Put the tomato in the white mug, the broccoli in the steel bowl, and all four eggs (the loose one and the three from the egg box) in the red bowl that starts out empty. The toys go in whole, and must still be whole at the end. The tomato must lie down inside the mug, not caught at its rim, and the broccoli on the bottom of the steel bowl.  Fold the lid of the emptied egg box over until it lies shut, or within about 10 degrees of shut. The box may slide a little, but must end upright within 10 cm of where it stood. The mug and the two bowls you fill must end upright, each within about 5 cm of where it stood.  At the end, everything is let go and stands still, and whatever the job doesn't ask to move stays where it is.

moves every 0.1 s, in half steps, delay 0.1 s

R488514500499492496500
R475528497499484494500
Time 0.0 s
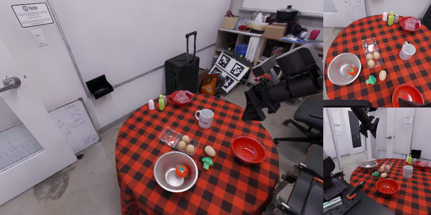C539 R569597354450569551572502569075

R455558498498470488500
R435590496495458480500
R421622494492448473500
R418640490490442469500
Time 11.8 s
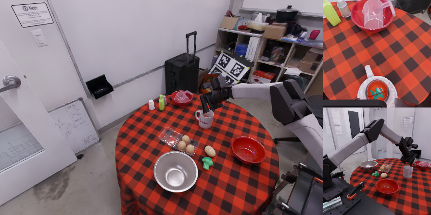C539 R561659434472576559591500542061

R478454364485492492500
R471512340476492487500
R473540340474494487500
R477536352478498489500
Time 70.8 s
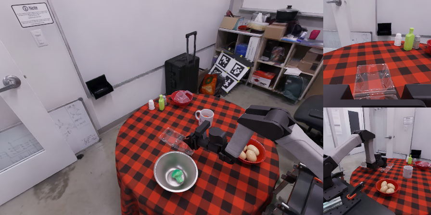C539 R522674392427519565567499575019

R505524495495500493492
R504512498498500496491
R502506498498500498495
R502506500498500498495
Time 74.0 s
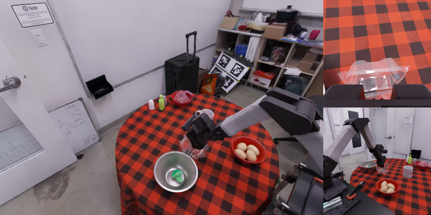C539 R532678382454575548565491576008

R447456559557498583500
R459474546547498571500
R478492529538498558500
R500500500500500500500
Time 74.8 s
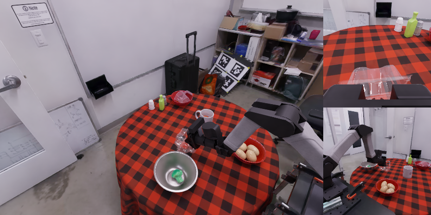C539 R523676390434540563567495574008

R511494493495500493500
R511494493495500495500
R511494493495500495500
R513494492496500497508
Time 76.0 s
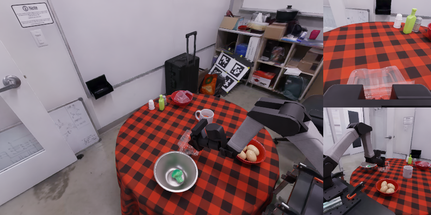C539 R527676387435541563568494573008

R511494493510498513500
R511494493510498513500
R509494493510498515500
R509494495510498515500
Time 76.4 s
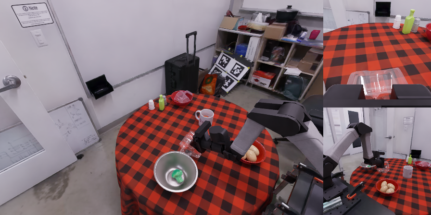C539 R530676385434539564568494573008

R508494497512498517500
R506494499512498517500
R504494501512498517500
R502494504510498515500
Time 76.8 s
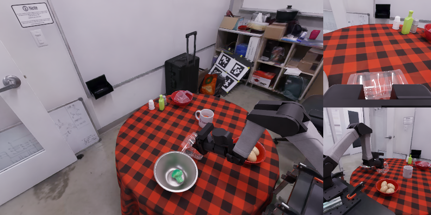C539 R532677383433537565568494573008

R501494506510498515500
R499494506508498513500
R499494506508498513500
R499494506507498511500
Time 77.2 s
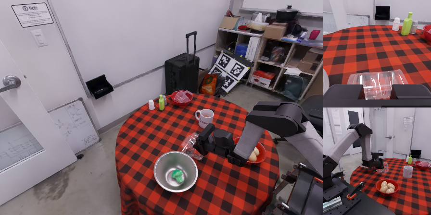C539 R532677383433535565568494573008

R499494506507498511500
R499494506505498511500
R499492506505500507500
R499492504503500506500
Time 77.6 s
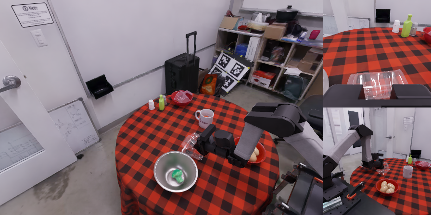C539 R532677383431532565568495574008

R498492502
R498492502
R498492502
R496492502
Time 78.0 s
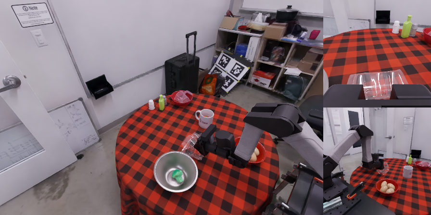C539 R532677383431531565568496574008

R496492502
R496494502
R496494502
R496494502
R498494502
R496494502
R498494502
R498494502
R498494502
R498496502
R498496502
R498496502
R498496502502500500518
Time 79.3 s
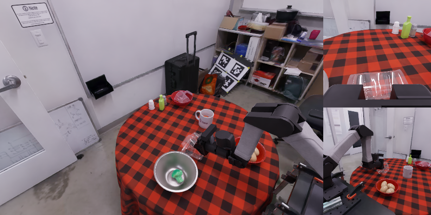C539 R532676383431530565568496573008

R498498502502500500518
R498498502502500500511
hold
hold
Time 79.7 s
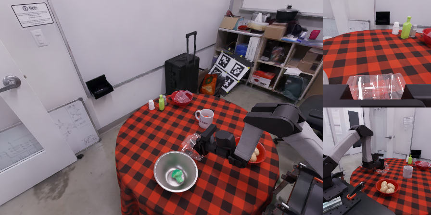C539 R532676383431530566568496573026

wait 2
R507478491502500502500
R518458482505500505500
R539442461504500503500
R548418451505500505500
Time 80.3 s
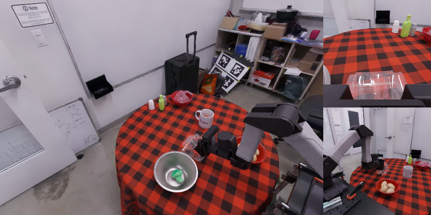C539 R535677380431532565568496574026

R550372449509500511495
R550344449512500515495
R502352488509498511495
R455376526507498507495
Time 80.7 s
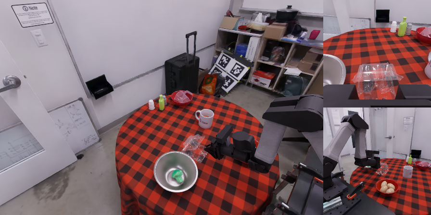C539 R545664371431532565568496574019

R408430568500498500495
R394480584493498491496
R395522578488498487495
R408564566482498482500
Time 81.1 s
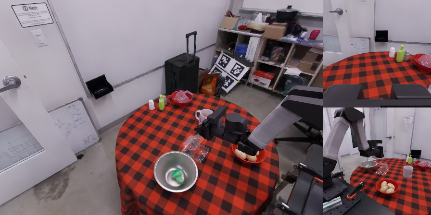C539 R529643386428517568568496573006

R449618527479498477506
R480640501479498477500
R513614476484500482500
R529574472488500487500
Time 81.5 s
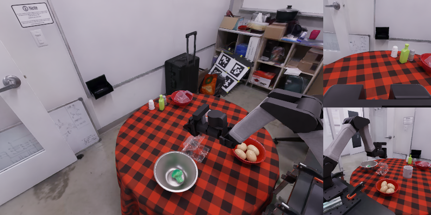C539 R521655394429524567568496573008

R534536467493500495500
R540524465
R538518465
R534510469
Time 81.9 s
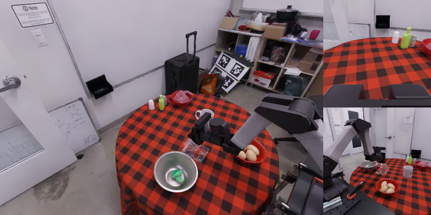C539 R526665388431531565568496574008

R531506476
R532510480
R532518482
R532530482
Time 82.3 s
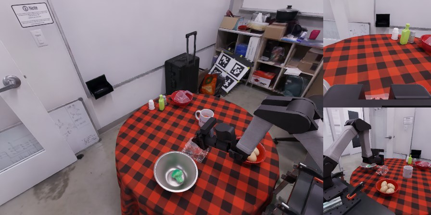C539 R531667384431530566568496573008

R532542480
R529544478
R520530485
R511514491
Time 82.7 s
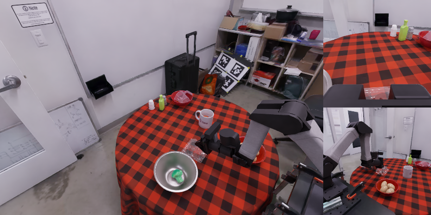C539 R535672382431529566568496573008

R505502495
R507504495
R509510493
R509510493
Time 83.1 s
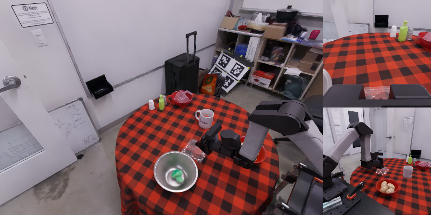C539 R535672382431528566568496573008

R507510493
R505508495
R502506498
R502506498
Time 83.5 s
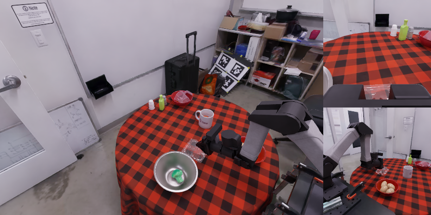C539 R536673381430528566568496573008

R502504500
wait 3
R495470507502500500500
R487438512504500501500
R491408509
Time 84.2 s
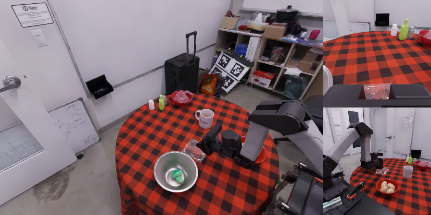C539 R536673381430529566568497574008

R493378507
R502366498502502500508
R514376486497502494508
R539414457479502480530
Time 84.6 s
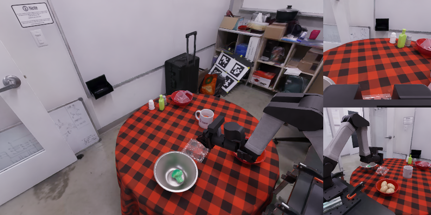C539 R536658381430527566568496573015

R556446434465502466526
R569472423456502459537
R574486418454504455519
R571516424454504457520
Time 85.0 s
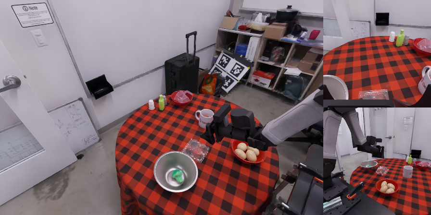C539 R542644375433540563567497574061

R566538429458504459506
R548536449468504470506
R528514468482504482500
R508486487493504495500
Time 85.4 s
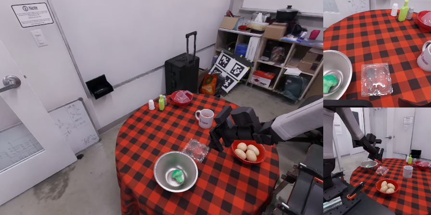C539 R551650366443562553567499574074

R499472496
R496468501
R494466501
R492468503
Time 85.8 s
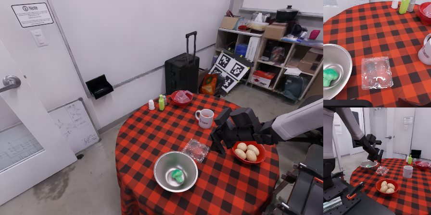C539 R553651365445565552568499574074

R491474505
R492484503
R494494503
R498498500
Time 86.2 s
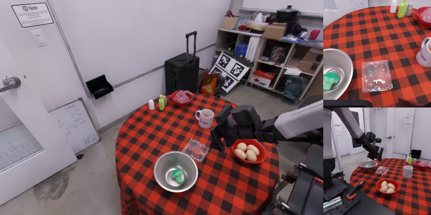C539 R552648365444564553569499573074

hold
hold
hold
hold
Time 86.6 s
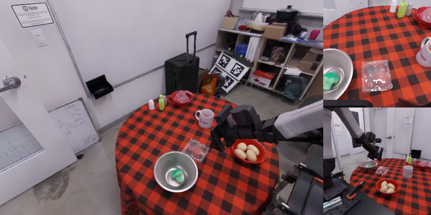C539 R552648365445564553569499573074

hold
hold
hold
hold
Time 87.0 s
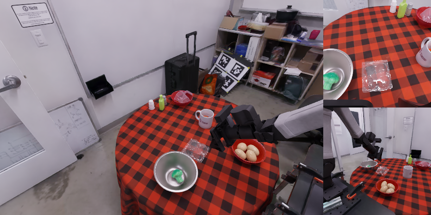C539 R552648365445564553569499573074

hold
hold
hold
hold
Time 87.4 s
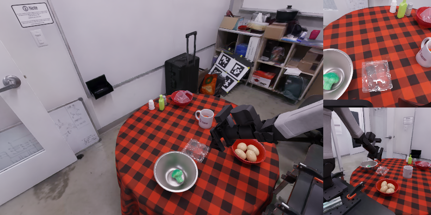C539 R552648365444564553569499573074

hold
